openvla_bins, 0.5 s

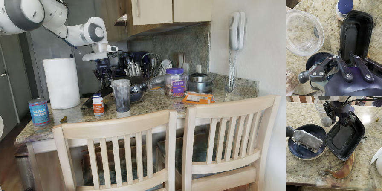R -202 -63 1043, 13 96 24, -95 5 31, 31. Camera 325, -5 -97 -26

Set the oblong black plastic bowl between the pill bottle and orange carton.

129 136 130 128 128 128 91
